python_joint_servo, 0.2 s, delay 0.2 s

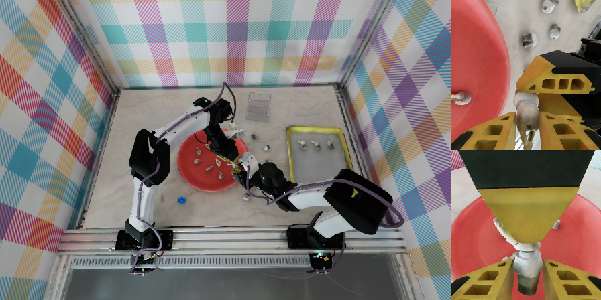R joints 49 83 17 45 0 0, 243 -31 106, 62 70 -36, 75 -66 0, 21. L joints -37 121 105 -77 37 6, 260 -12 137, -40 -46 -79, -52 -60 61, 17. Camera -168 -3 946, 50 2 -86, -1 -100 -2
right.servo_j([0.850, 1.442, 0.290, 0.788, 0.002, 0.007])
right.gripper.move(0.021)
left.servo_j([-0.638, 2.111, 1.828, -1.344, 0.650, 0.096])
left.gripper.move(0.017)

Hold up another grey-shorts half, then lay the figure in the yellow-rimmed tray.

right.servo_j([0.850, 1.446, 0.331, 0.879, 0.002, 0.006])
right.gripper.move(0.000)
left.servo_j([-0.645, 2.111, 1.804, -1.326, 0.649, 0.097])
left.gripper.move(0.000)
